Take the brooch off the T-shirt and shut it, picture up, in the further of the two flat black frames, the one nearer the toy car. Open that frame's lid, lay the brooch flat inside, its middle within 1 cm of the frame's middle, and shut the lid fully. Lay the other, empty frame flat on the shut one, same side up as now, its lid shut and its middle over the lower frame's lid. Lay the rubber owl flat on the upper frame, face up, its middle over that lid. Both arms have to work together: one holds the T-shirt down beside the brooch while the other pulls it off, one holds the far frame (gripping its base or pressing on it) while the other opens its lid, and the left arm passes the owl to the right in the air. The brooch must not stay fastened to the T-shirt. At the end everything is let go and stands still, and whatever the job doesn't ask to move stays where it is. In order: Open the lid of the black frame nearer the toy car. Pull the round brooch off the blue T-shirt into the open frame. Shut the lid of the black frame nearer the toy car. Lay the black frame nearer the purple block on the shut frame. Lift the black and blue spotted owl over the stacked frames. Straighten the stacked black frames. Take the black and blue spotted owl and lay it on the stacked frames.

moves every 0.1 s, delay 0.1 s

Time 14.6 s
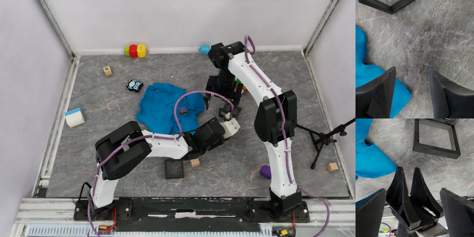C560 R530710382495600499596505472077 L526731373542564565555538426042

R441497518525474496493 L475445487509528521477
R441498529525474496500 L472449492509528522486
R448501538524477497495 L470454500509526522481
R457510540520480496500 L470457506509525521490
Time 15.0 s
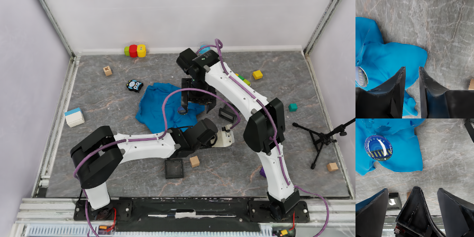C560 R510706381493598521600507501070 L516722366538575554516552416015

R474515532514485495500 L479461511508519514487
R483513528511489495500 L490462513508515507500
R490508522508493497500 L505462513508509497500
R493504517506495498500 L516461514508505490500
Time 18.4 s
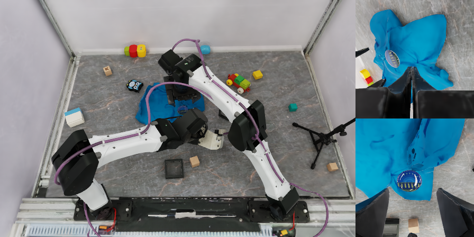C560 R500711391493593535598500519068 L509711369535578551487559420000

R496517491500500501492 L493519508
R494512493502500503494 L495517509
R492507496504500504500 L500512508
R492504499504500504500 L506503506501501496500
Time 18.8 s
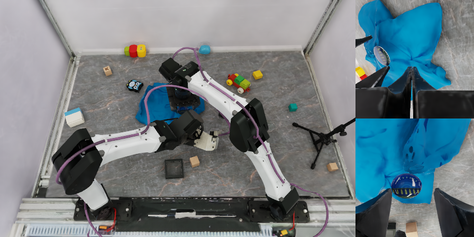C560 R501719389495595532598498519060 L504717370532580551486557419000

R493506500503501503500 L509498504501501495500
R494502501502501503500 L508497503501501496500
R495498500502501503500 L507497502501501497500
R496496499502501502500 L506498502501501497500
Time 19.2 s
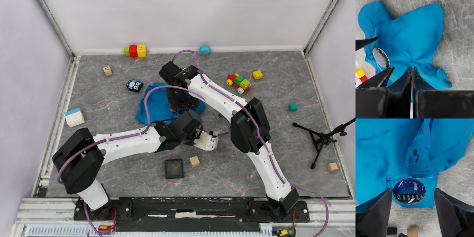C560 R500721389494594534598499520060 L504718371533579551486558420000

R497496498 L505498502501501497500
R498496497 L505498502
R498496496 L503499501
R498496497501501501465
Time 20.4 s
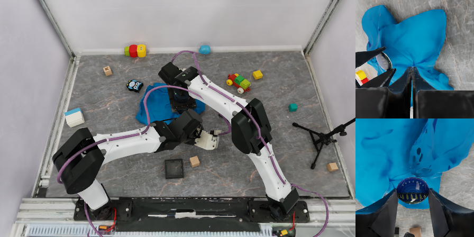C560 R499721388493594535598501519042 L506718372535578552487559420000

R500498501 L497530516
R500498501 L500533513
R500498501 L503530509
L507520506502501497500
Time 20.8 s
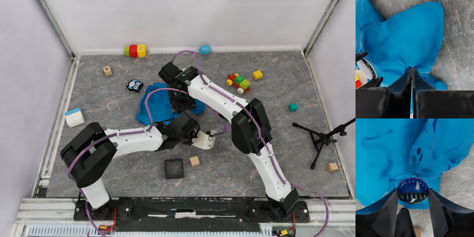C560 R499721388492593535598501519042 L503729375532580551486557419000

L508512504502501496500
L507507504502501496500
L504508501
R500497501 L502510500
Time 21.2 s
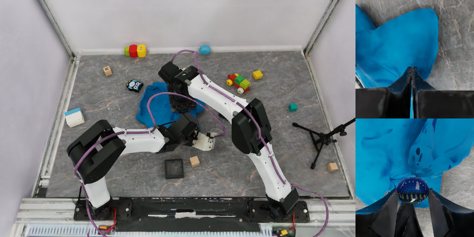C560 R499720388492594535598501519042 L504732377535578552488559420000

R500492501 L500511498
R500485501 L499513497
R499480501 L497515495497500502500
R510479501497503499490 L498512496498500502500
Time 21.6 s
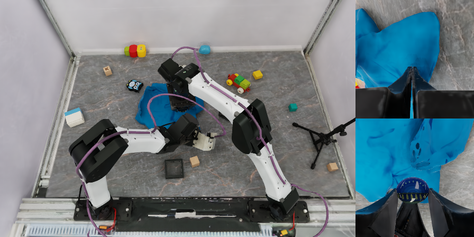C560 R498715389491593537598502519042 L505733378537576553488561421000

R522482500494506497490 L497513495497500502500
R545492503488513496490 L496514494497500503500
R564502507483519496490 L495516493496500503500
R581517511479525497490 L494511492496500504500
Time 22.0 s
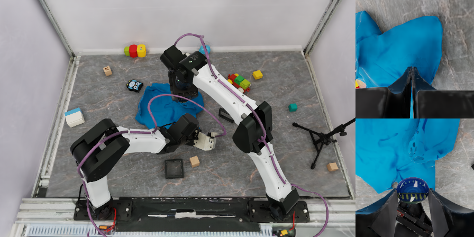C560 R502702391490591539599505514042 L506733378538575554489562422000

R586525511478528498490 L494506492496500504500
R581532508478528500490 L494493491496500504500
R576537504478527501490 L494480490496500504500
R567542501479525503490 L496460484496500504500
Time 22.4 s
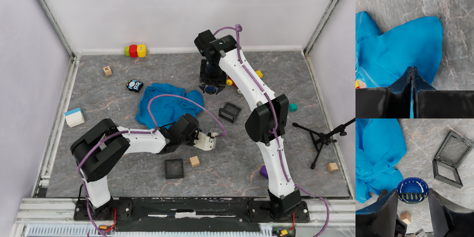C560 R529703400500596528599505484042 L506733378537575554489561422000

R561546501481524503490 L499440481497500503500
R548549499482520503490 L500429484498496497514
R536549499485516503490 L497429484499493493507
R521545498487511503490 L473450499495485487513
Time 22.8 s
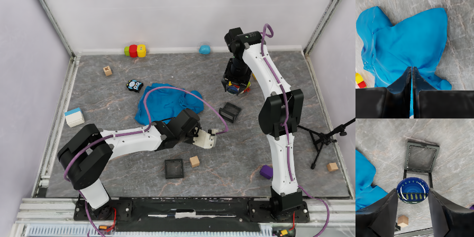C560 R549710403503599516591504459042 L505720375537577552488559420006

R513542495488508502490 L453469513492478483500
R504534495491505502490 L440479530490472477517
R501529493492503502490 L432486537489468474511
R501526493492502502490 L441488538491471470518
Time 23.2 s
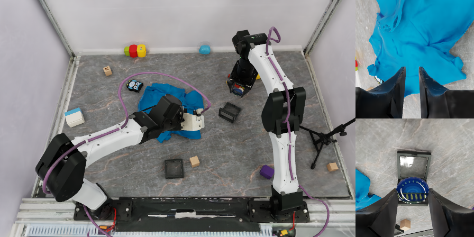C560 R553714404503599512588503453042 L489710382536574557516555418021

R501524493492501502490 L451486539494473467512
R501523493493501501490 L457484544498475465519
R501523493493501501490 L460482549500475464512
R501522494493501501490 L463484554502476464519
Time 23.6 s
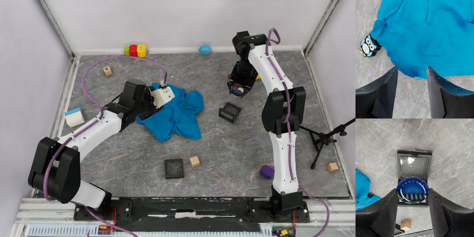C560 R553716404502599511588503452042 L465709395534569564556540427042

R501516495494501501490 L465490558502477465512
R500508498497501500490 L469492563504478466519
L471486570508478466512
R499497499 L477480571512480468518
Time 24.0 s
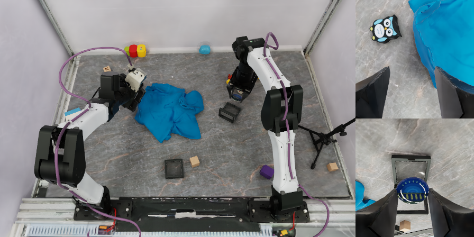C560 R554721403502600505587501451042 L448715410533562572583517447064

R500497499 L482479569514481470510
R500497499 L493486557513488478512
R500497499 L502492548512493485506
R500497499 L508491536511498490506
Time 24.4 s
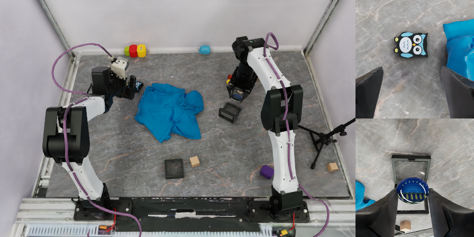C560 R554721403502600505587501451042 L439721425530551580594499465081

R499497500 L509487528510499494500
R500497500 L508480522510500495500
R500497500 L507475519509500497500
R501497501 L506474517509500497500
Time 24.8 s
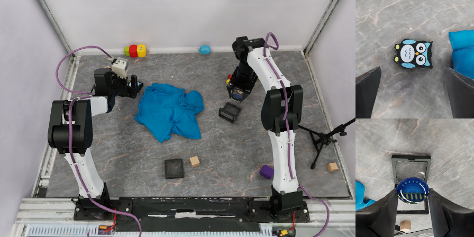C560 R554721403502600505587501451042 L439725429530548582595495468085

R500497501 L506477515507501498500
R501497501 L506479513506501498500
R500497500 L506480512506501498500
R501497501 L505483510505501498500
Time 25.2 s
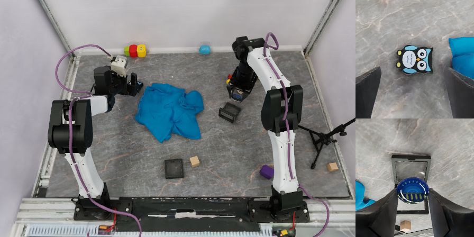C560 R554721403502600505587501451042 L440722431531545584595496468085

R501497501 L505490505503501499500
R501497501 L504495502
R500497500 L503498500
R500497500 L503499500
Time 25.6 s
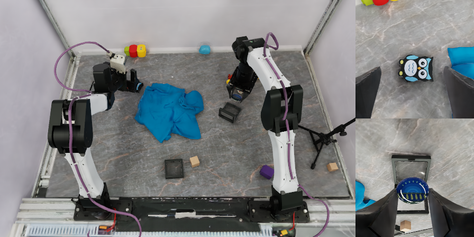C560 R554721403502600505587501451042 L440719434531541585594496467085

R501498501 L502500499
R501498501
R500498500
R500498500
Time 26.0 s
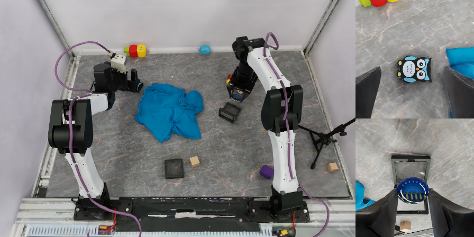C560 R554721403502600505587501451042 L441719434532541585594496467085

R500498500
R499502498
R497507496500502500490
R495517492500504500490
R493526490500506500490
R491529491501505501490
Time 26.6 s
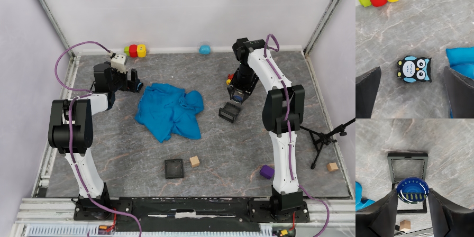C560 R554723400503600504586500449042 L441719434532541585594496467085

R489526496502503501490
R488522500504501501490
R488519501504500501490
R490518499
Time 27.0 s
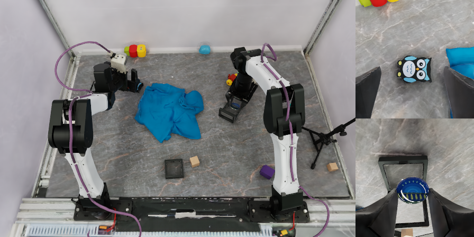C560 R553730397503600503584499446042 L441719434532541585594496467085

R491516499
R493512500
R495508500
R496505501
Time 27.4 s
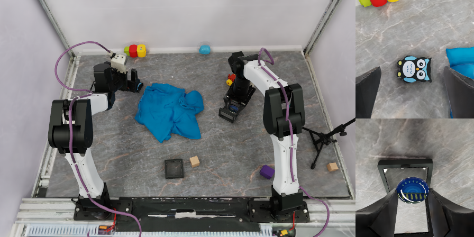C560 R551733396503600505584500446042 L441719434532541585594496467085

R496505500
R497505498
R497505498
R497504498
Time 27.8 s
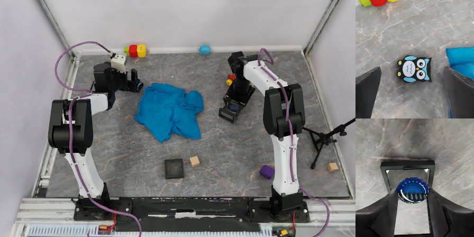C560 R551734397502600506584501446042 L441719434532541585594496467085

R498503499
R499502500
hold
hold
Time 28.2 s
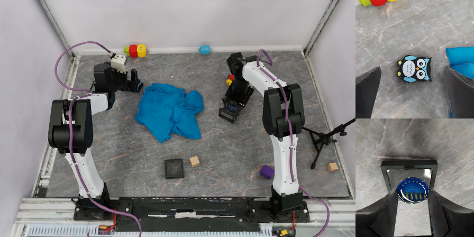C560 R550734397502600506584501446042 L441719434532542585594496467085

hold
R500501499499500500514
R500501499499500500511
R500501499499500500510
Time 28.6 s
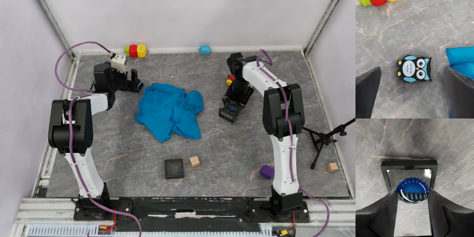C560 R550734397502600506584501446048 L441719434532542585594496467085

hold
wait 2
R501496502
R502492505
R504480508500500500495
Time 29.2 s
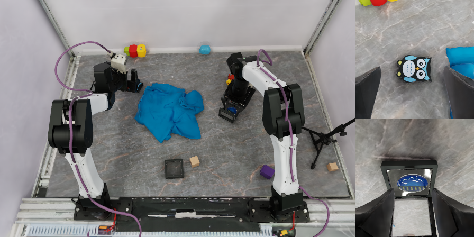C560 R550734397502600506584501446053 L441719434532542585594496467085

R505469512500500500495
R505456508499500500492
R504450499497500500495
R496462477494500499495
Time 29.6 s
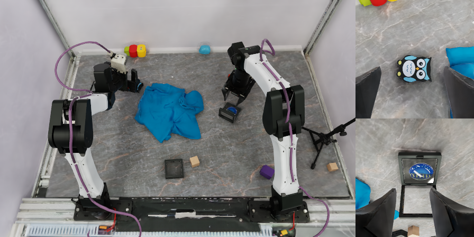C560 R549722402501599512584506446046 L441719434532542585594496467085

R488475459492500498500
R481493448491500498500
R475497447495500499500
R482507466
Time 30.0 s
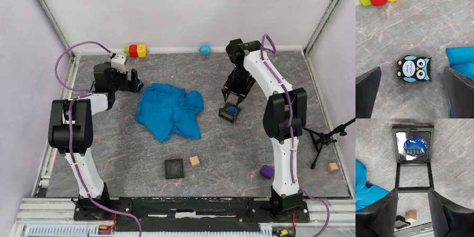C560 R546715392503600506584501446043 L441719434532542585594496467085

R492519488
R504522513503503501500
R511521524502502501500
R516518530
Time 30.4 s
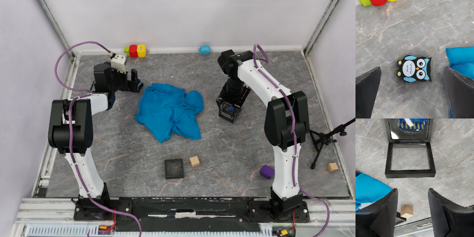C560 R542718385503600505585500447043 L441719434532542585594496467085

R519521532
R518523531
R517525530
R516533524
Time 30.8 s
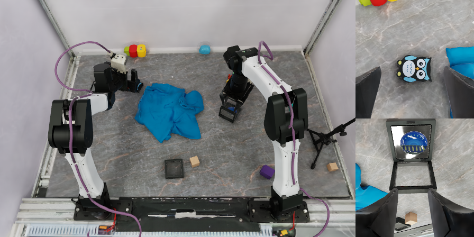C560 R546720392502600506583502445043 L441719434532542585594496467085

R514540521
R510543515498498499500
R506544508496498499500
R502536500493497499500
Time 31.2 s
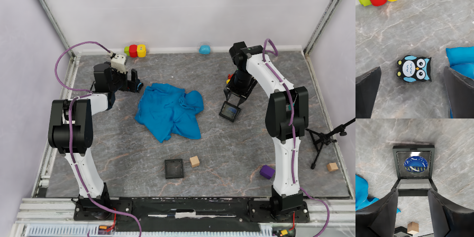C560 R550723399502599512583505444043 L441719434532542585594496467085

R501520496494497500500
R499493496497497501500
R497477497498497501500
R483471482498493501505
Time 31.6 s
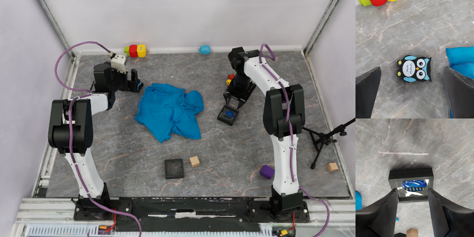C560 R551728398503600507582501443043 L441719434532542585594496467085

R469469468499489501505
R455476448498484501509
R447478437498483501506
R447481435499483501510
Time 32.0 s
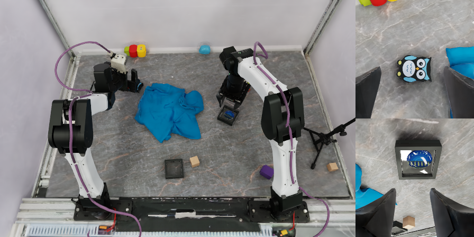C560 R541721390503600507588501453050 L441719434532542585594496467085

R448486438499485501506
R449491440499486501510
R449494441499487501506
R449497441499487501511
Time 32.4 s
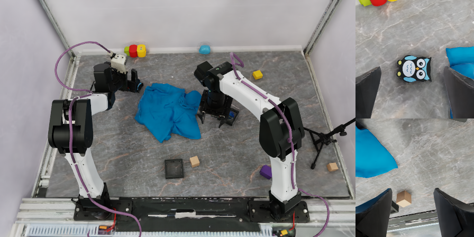C560 R524716369501600507596501471061 L441719434532542585594496467085

R449498441499488501507
R449501442499488501510
R449504442499488501506
R452509445499488500510
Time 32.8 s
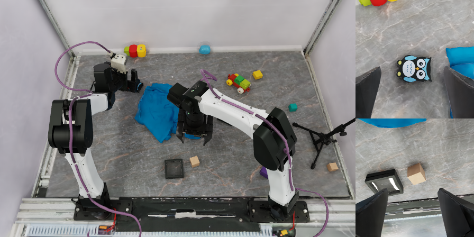C560 R507715350500600507599501489073 L441719434532542585594496467085

R454514449499488500507
R464524464499490500507
R472533479499493500500
R482531493500497500500
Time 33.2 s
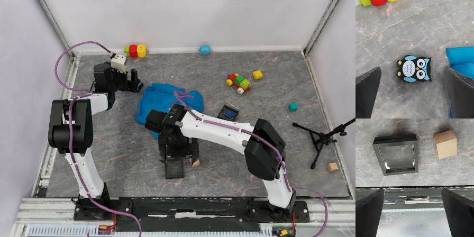C560 R495718332499600507600500505083 L441719434532542585594496467085

R490529499500498500500
R496523500
R499518501
R500514501
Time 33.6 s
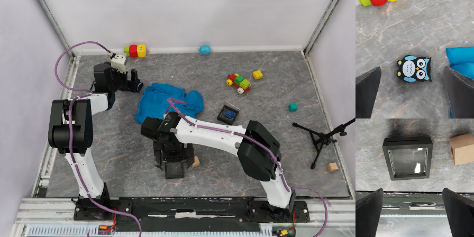C560 R492723331497600507600502506083 L441719434532542585594496467085

R501513501
R502513500498500497500
R502512500498500497500
R502509500
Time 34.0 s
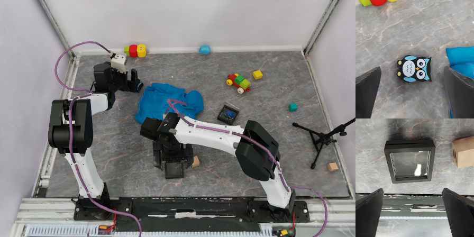C560 R491725332498600507600502506083 L441719434532542585594496467085

R502503500
hold
R500498500
R500498500
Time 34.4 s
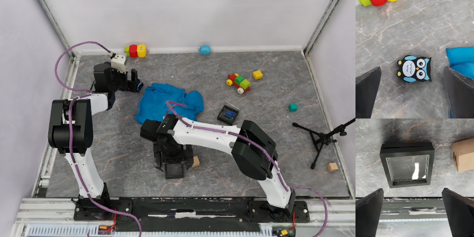C560 R492727331499600506600500506083 L441719434532542585594496467085

R500498500
R500498500
R499498500
R499498499
R499498499
R499498500
R499498500
R498501501
R497504501
R496511503500498501500
R495518503
R496521502
R497523501
R499522500
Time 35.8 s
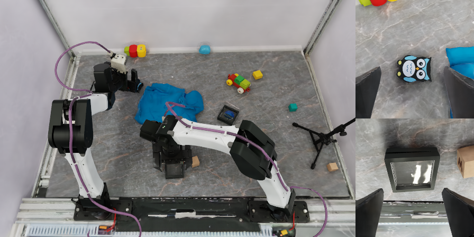C560 R490729332498600507600502507083 L441719434532542585594496467085

R500521500
R500519500
R500518500
R500515500
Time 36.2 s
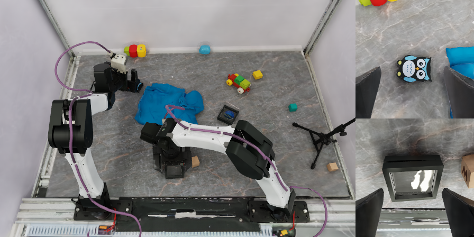C560 R490733332498600507600502508083 L441719434532542585594496467085

R500512500
R501509499
R501508499
R502508499
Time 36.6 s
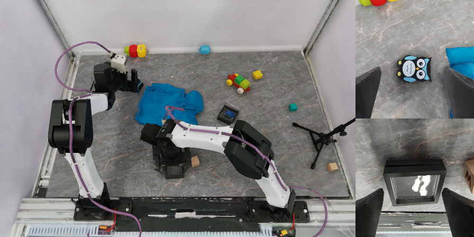C560 R490735332497600507600502508083 L441719434532542585594496467085

R502508499
R502507499499499498468
R502505499499499498468
R501502500500499499477
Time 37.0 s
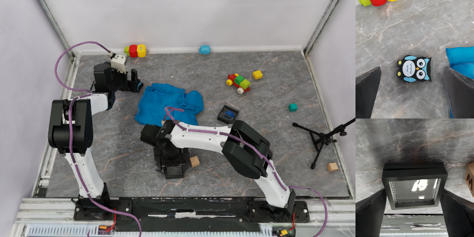C560 R490736332498600507600501508072 L441719434532542585594496467085

R501501500500500499483
R501501500500500499482
R501501500500500499482
R500497500
R500493500
R501480501
R502468502
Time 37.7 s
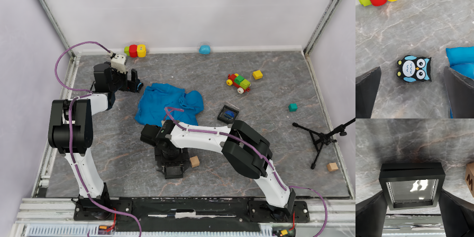C560 R490736332498600506600501508069 L441719434532542585594496467085

R513457511500504500490
R523450521500508502490
R540449535500513502490
R550446545501517503490
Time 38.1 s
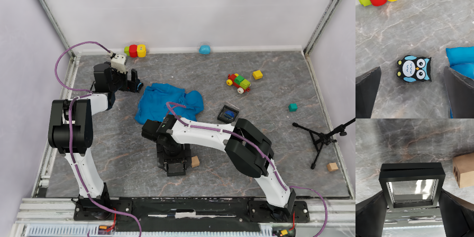C560 R494731335501600505600499505069 L441719434532542585594496467085

R556452550502519503490
R559463550501519502490
R560475548500518501490
R560482547500517500490
